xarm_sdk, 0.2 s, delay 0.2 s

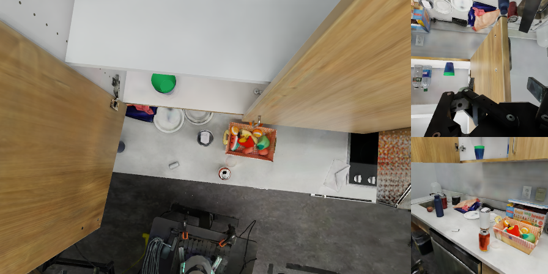R 197 361 670, 83 29 -48, -33 94 -1, 88. Camera 584 93 1357, 8 3 -100, 25 -97 -1
arm.set_servo_cartesian([196.8, 361.4, 669.6, -179.3, 61.3, -159.8])
arm.set_gripper_position(850)

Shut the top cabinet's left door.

arm.set_servo_cartesian([208.7, 392.4, 677.2, -180.2, 61.9, -162.1])
